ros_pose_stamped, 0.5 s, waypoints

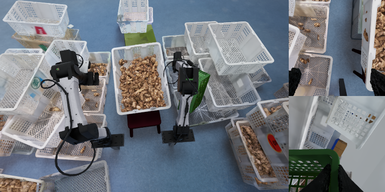R 450 -437 429, 2 -96 -27, 41 -24 88, 12. L 271 274 607, 44 0 -90, -1 -100 -1, 94. Camera -170 -18 1214, 47 -1 -88, -6 -100 -2
right_pose: {position: {x: 0.4496, y: -0.4371, z: 0.4291}, orientation: {x: 0.777, y: 0.172, z: -0.121, w: 0.593}}
right_gripper: {position: 0.0119}
left_pose: {position: {x: 0.2714, y: 0.2738, z: 0.6069}, orientation: {x: -0.975, y: 0.005, z: -0.224, w: 0.002}}
left_gripper: {position: 0.0940}

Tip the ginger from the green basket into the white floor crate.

right_pose: {position: {x: 0.4449, y: -0.4218, z: 0.3703}, orientation: {x: 0.702, y: 0.293, z: -0.258, w: 0.596}}
right_gripper: {position: 0.0000}
left_pose: {position: {x: 0.2713, y: 0.2737, z: 0.6070}, orientation: {x: -0.975, y: 0.005, z: -0.224, w: 0.002}}
